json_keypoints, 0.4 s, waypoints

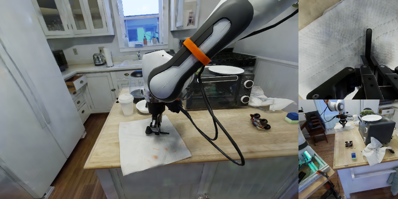R 634 198 27, -4 2 -100, -57 82 4, 9. Camera 316 473 417, 71 -53 -46, -63 -77 -7
{"arm": {"points": [638.6, 195.3, 147.2, 642.5, 186.1, 26.8, 626.1, 209.9, 27.9]}}

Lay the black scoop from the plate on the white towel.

{"arm": {"points": [648.1, 196.3, 144.4, 651.2, 186.5, 24.4, 639.7, 202.9, 24.5]}}
